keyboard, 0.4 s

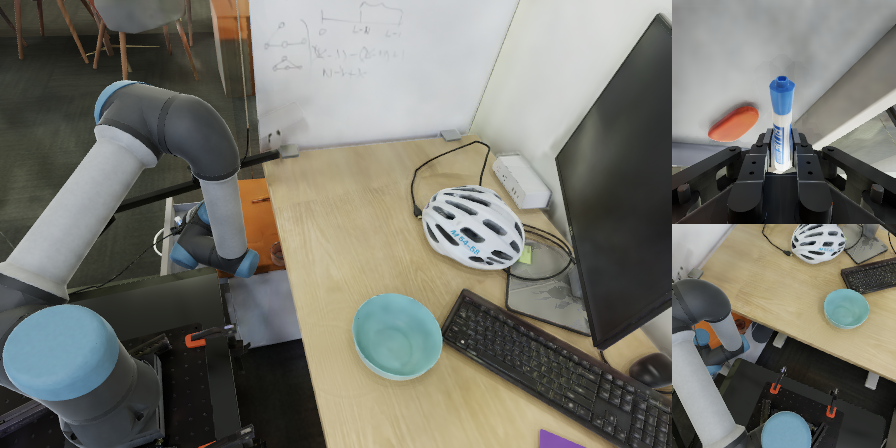R -414 989 859, -51 75 42, -74 -13 -66, 16. Camera 740, 6 73 68, 100 -8 0

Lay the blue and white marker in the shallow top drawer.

> a2 f12 s2 k1 e4 l5 x16
